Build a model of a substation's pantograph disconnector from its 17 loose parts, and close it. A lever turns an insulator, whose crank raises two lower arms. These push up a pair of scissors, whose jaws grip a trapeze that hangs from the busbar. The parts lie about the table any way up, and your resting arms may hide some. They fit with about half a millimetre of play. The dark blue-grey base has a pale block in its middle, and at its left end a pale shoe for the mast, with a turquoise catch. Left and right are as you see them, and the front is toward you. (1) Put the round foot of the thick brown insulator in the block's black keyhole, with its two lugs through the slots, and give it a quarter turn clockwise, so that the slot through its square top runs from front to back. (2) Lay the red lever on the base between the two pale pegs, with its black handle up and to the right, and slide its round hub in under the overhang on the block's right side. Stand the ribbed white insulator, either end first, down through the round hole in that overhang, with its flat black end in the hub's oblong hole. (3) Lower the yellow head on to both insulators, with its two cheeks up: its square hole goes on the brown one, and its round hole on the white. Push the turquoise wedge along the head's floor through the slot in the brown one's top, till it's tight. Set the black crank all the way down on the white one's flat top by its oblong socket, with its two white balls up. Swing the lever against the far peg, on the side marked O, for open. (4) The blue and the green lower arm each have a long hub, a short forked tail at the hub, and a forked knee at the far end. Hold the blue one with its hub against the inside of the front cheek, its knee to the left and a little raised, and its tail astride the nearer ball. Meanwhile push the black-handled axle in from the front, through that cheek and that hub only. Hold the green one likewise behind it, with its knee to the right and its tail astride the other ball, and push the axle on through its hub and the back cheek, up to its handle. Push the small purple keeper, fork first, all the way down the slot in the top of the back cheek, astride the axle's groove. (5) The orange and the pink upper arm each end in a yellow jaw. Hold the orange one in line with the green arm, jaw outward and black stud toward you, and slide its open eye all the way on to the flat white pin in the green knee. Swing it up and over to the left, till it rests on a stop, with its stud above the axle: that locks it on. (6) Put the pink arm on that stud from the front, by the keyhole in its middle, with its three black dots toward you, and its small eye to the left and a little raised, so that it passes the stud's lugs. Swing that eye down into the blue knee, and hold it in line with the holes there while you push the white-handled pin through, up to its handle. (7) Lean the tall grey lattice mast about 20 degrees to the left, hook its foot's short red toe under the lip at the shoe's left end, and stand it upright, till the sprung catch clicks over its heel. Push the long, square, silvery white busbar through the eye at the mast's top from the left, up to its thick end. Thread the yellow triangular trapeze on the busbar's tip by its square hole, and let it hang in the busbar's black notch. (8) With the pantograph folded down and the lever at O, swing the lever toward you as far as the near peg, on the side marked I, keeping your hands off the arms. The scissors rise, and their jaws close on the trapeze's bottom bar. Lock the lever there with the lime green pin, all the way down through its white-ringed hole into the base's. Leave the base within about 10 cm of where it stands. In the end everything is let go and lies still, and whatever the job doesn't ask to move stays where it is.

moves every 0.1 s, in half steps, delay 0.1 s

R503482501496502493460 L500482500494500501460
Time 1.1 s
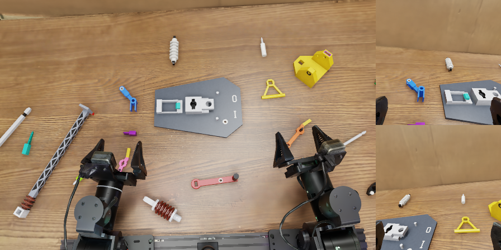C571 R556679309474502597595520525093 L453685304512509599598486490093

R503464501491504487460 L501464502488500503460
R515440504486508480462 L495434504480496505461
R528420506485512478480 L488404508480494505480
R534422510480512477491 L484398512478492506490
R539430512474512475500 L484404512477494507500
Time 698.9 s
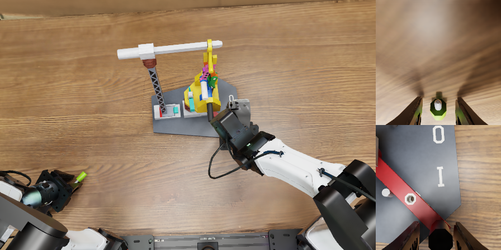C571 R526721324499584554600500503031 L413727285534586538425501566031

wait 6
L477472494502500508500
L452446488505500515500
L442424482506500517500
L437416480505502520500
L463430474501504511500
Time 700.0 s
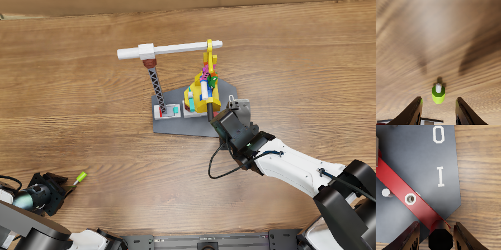C571 R526721324499584554600500503031 L410720282534586539423501564031

L479444470497504504500
L483462479498506505500
L478476491501506511500
L477484498502504513500
L479484499502502513500
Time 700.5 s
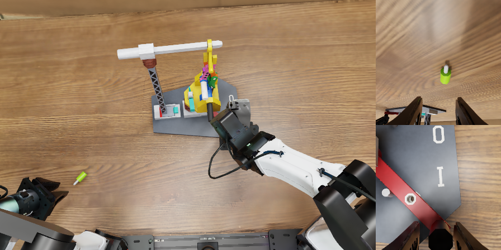C571 R526721324499584554600500503031 L409714278537585538424504565031

L479484499501502511500
L479484499501502511500
L484488499500502509500
L490494498
L496496500
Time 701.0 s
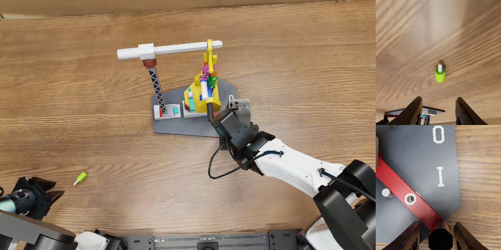C571 R526721324499584554600500503031 L407712278534586538425500566031

L497498499
hold
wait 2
L522520505497496495500
L543540510497494490500
L550544507496494487500
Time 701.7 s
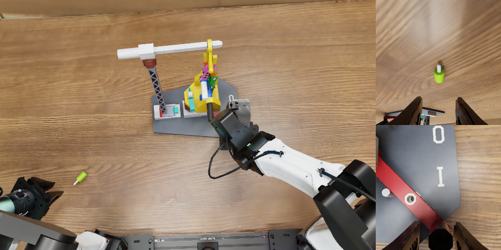C571 R526721324499584554600500503031 L407713278532587538424499565031

L554550509495496485500
L541552516497496488500
L541554516497496488500
L539542507497496484500
L538538506497496484500
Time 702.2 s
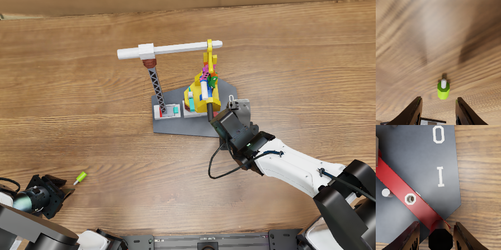C571 R526721324499584554600500503031 L411721281533587537424501565031

L533536508498496487500
L536536509498498487500
L536530505497498486500
L529524504499498489500
L520520508501498493500
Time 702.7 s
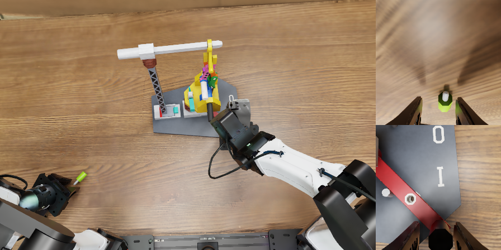C571 R526721324499584554600500503031 L412725282532587537424501565031

L516520510502498495500
L516520510502498495500
L519518506501498493500
L525518501499498489500
L529518499498498487500
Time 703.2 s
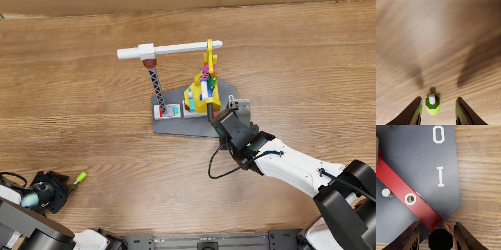C571 R526721324499584554600500503031 L410725284528588539424496564031

L529518499498500487500
L529518499498500487500
L529518499498500487500
L521512498500498491500
L513506500
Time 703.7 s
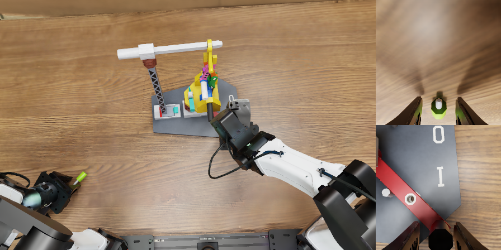C571 R526721324499584554600500503031 L413727284532587538423500564031

L507502501
hold
hold
hold
hold
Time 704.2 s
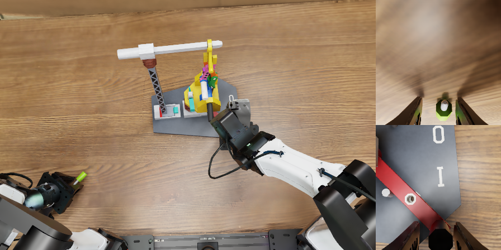C571 R526721324499584554600500503031 L413727284532586539423500564031

L499500498500502500469
L497500499500502500469
L498500501500502500490
hold
hold
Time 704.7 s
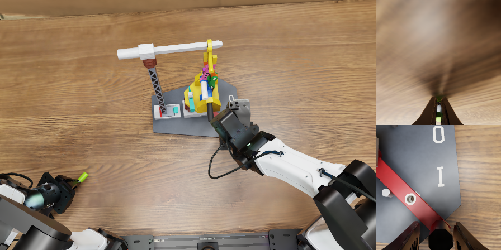C571 R526721324499584554600500503031 L414727284533586539423501564005

hold
hold
L496500500
L496500500
L496500500
L496498500
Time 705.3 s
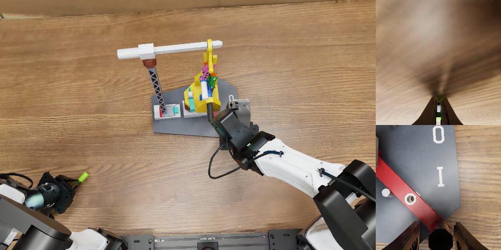C571 R526721324499584554600500503031 L414727284533586539424500564005

L496500500
L494500501
L496500500
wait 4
R495480494501500502500 L495470503502500504496
R489460487503500505500 L492442506504502505496
R479434470503496510500 L504422509513512503496
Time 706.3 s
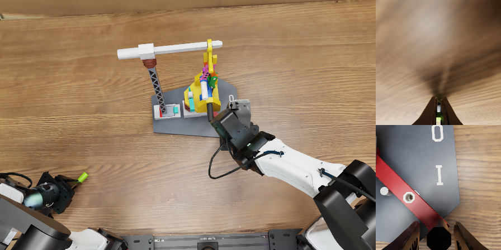C571 R526721323500585553600499502031 L414726284534586538424502565005

R465414461502494517500 L518416514519522502496
R467414460496492524500 L547432515524528495496
R473420467492492533500 L568444520528532493496
R478436473490492534500 L568458520527528491496
R481444474486492536500 L576462518526528489496
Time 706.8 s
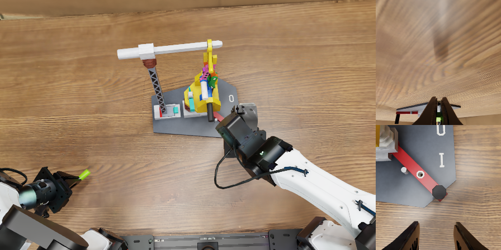C571 R526708314491586549600508505032 L421712285542582538435498576005

R484450472482490536500 L588468515525528488496
R482452473484488535500 L591472513524526486496
R479450475485486537500 L597476511523524482496
R479450475485484537500 L601478511522524480496
R480452477486484536500 L602478508520524481496
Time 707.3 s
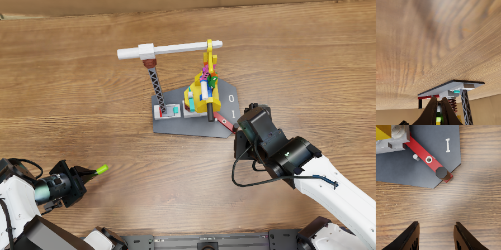C571 R529702309475589539597526503032 L436708288553576538451491587005

R480450477488484535500 L601480506519524480496
R480452477488484535500 L601480506518522478496
R480452478488484535500 L600484504515520477496
R481452480489484537500 L600482504515518477496
R483452479489484537500 L602484503514520478496
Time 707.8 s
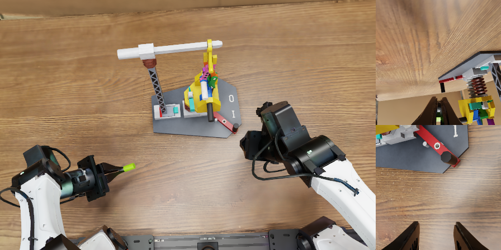C571 R531698305460587529591542500032 L453705290565568534470482594005

R481452480491484536500 L598484499511518477496
R481454480492482538500 L598486496507518474496
R482456482492482538500 L599488494506520475496
R482458482493484535500 L596490491501520475496
R480458481492484538500 L594492487499520476496
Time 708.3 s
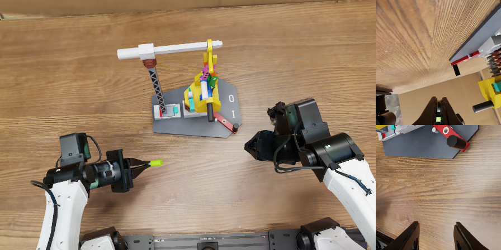C571 R532695301445581519582557496032 L471703294574560529488470594005

R480460483490484538500 L594494487500522478496
R481462485491484536500 L585496483498522479496
R479464484490484538500 L584498481497524479496
R479464484489486541500 L587504482497526481496
R480466487490486538500 L574504479496524482496
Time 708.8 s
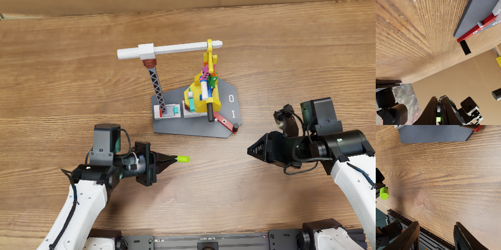C571 R533693298432573510572568491032 L487701297583552523501459591005

R474470484487486542500 L569506477497526484496
R472472483487488542500 L565502482499528485496
R472472485489490541500 L557500481502528486496
R468482480484490541500 L545492487505526487496
R464492477480490541500 L534484492508524485496
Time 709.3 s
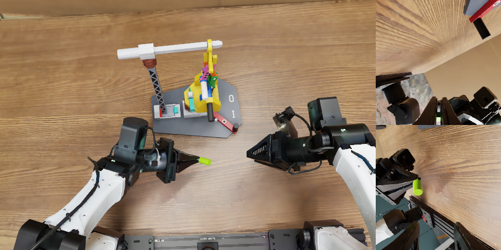C571 R531691295420560501559580486032 L500703297588546511513455588005

R467496478481492534500 L526482494509520487496
R467490487491494527500 L517482489505516488496
R466488494499494521500 L513482489505512491496
R465488493497496517500 L511484490503510492496
R468490489495496516500 L508488489501508493496
